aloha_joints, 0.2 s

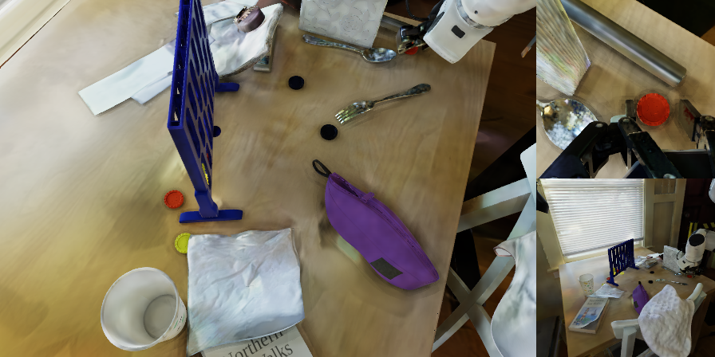R joints -10 30 2 -141 -97 151 -17, 411 -105 15, 13 -48 -87, -97 -26 0, 46. Camera 657 484 531, 4 -45 -89, -100 -9 0
[-0.182, 0.530, 0.041, -2.454, -1.700, 2.633, -0.305, 0.52]

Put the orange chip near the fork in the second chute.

[-0.184, 0.534, 0.040, -2.450, -1.700, 2.636, -0.307, 0.53]
